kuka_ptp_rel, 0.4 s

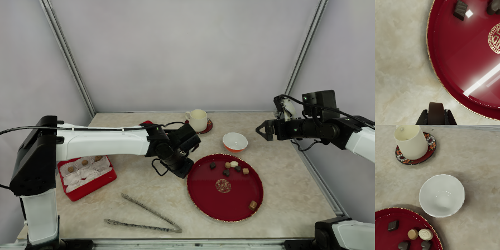R joints 11 63 54 -30 -14 2, 323 -294 237, 69 37 -62, 34 -92 -17, 90. L joints -62 111 87 -45 -10 -22, 241 19 112, 33 -23 -91, -62 -79 -2, 14. Camera -166 0 666, 77 0 -64, 0 -100 -1

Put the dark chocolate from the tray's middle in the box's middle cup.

L: PTP_REL {A1 8.73, A2 -15.22, A3 -17.07, A4 1.05, A5 -1.89, A6 -3.73}
L: GRIP(10.7)
